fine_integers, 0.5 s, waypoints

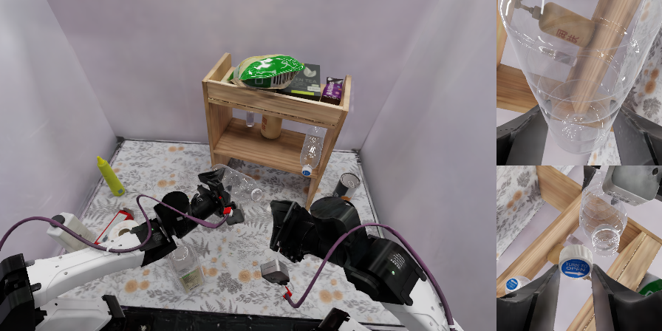R 200 -117 354, 51 66 -55, 6 61 79, 29. L 323 10 301, 73 -69 -1, -31 -31 -90, 54. Camera -110 -50 866, 66 1 -75, 4 -100 3
20034,-11669,35404,3887,23937,11545,2875,32322,953,30076,-12294,16681,-20126,5374

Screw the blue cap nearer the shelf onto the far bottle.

19816,-11278,37404,3455,23550,12026,0,32416,943,29385,-12309,16847,-19729,1343
